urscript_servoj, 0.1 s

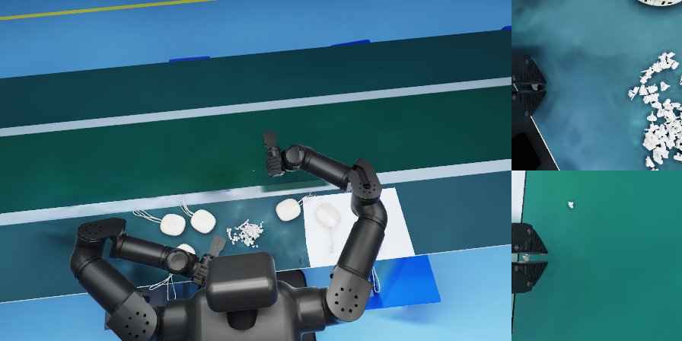R joints -85 -38 100 -82 -142 37 -55, 524 -158 62, 21 1 -98, 8 -100 1, 9. L joints -87 50 -134 -147 129 8 70, 140 114 14, 0 0 -100, -48 -88 0, 8. Camera 51 -48 1270, 37 -2 -93, -11 -99 -2
servoj([-1.4820, -0.6684, 1.7476, -1.4382, -2.4795, 0.6543, -0.9552]) # right
rq_move(235) # right
servoj([-1.5261, 0.8682, -2.3434, -2.5701, 2.2571, 0.1378, 1.2130]) # left
rq_move(236) # left

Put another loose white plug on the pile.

servoj([-1.4664, -0.6848, 1.7405, -1.5425, -2.5274, 0.6119, -1.0247]) # right
rq_move(255) # right
servoj([-1.5355, 0.8807, -2.3416, -2.5788, 2.2629, 0.1442, 1.2118]) # left
rq_move(255) # left
